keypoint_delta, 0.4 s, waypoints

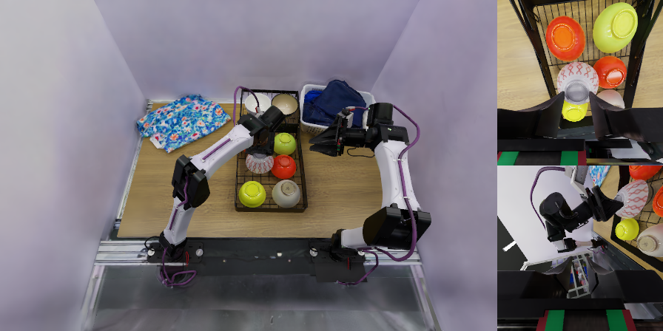R 209 618 434, -92 26 29, 24 97 -10, 30. L 50 797 516, 8 89 45, 99 -4 -11, 53. Camera 949, 1 87 49, 100 -1 0

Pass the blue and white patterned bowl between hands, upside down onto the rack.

R500500500501505500499496501 L495498497450505503531499495
